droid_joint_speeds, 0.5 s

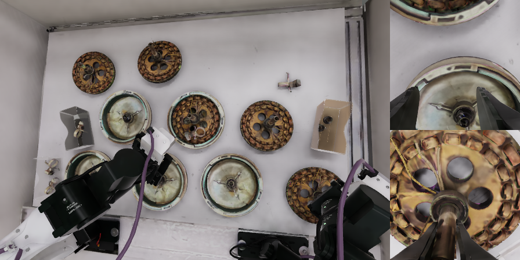R joints -31 60 39 -45 6 6, 166 -419 86, 28 -32 -90, -64 -77 7, 14. L joints -50 96 80 -42 -8 -10, 267 7 146, 44 -33 -84, -62 -79 -1, 46. Camera 292 -197 698, 9 19 -98, 2 -98 -19

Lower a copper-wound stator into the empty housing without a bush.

[-0.14, 0.11, 0.16, -0.20, -0.14, -0.07, 1.00, 0.00, 0.00, 0.00, 0.00, 0.00, 0.00, 0.49]
